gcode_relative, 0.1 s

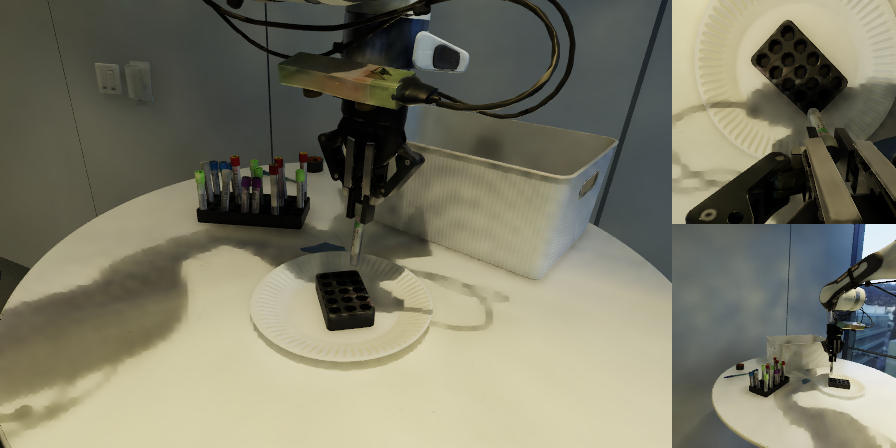R 428 -190 118, -5 6 -100, 22 97 5, 16. Camera -57 -355 346, 83 34 -44, 39 -92 3

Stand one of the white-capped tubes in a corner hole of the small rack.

G91 G1 X-0.1 Y0.0 Z-2.5 A0.0 B0.0 C0.0 S0.1
